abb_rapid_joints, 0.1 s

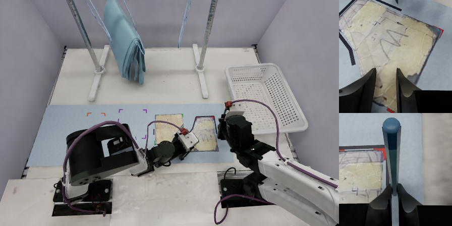R joints 26 60 12 8 21 16, 251 -237 41, 80 0 -60, 1 -100 1, 7. L joints -70 120 33 72 -10 -3, 182 -109 22, 49 -83 -26, -86 -51 1, 24. Camera -10 7 692, 44 -3 -90, -1 -100 3
T_ROB_R: MoveAbsJ [26.3,59.7,11.6,8.4,20.5,15.7], vmax, fine, tool0;
T_ROB_R: g_MoveTo 7.0;
T_ROB_L: MoveAbsJ [-69.8,120.2,33.5,71.7,-10.3,-3.1], vmax, fine, tool0;
T_ROB_L: g_MoveTo 23.9;

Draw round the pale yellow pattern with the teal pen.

T_ROB_R: MoveAbsJ [27.5,55.5,13.2,-8.5,17.0,16.6], vmax, fine, tool0;
T_ROB_R: g_MoveTo 0.0;
T_ROB_L: MoveAbsJ [-69.4,119.5,32.6,70.5,-9.9,-3.0], vmax, fine, tool0;
